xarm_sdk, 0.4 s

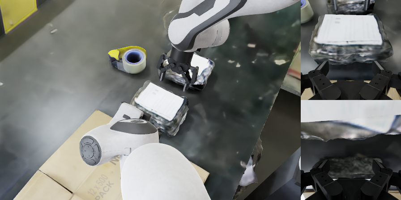R 551 -347 66, 0 35 -94, -100 -1 0, 85. L 552 -157 61, 0 -71 -71, -100 0 0, 85. Camera 305 221 876, 29 -48 -83, -86 -52 0
right.set_servo_cartesian([551.5, -346.5, 66.0, 179.9, 20.5, -89.6])
right.set_gripper_position(850)
left.set_servo_cartesian([552.4, -157.1, 61.2, 179.8, -45.0, -89.7])
left.set_gripper_position(850)

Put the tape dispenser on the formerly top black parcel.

right.set_servo_cartesian([549.2, -353.2, 110.0, 179.8, 20.3, -89.7])
left.set_servo_cartesian([549.7, -148.3, 104.5, 179.5, -44.8, -89.5])
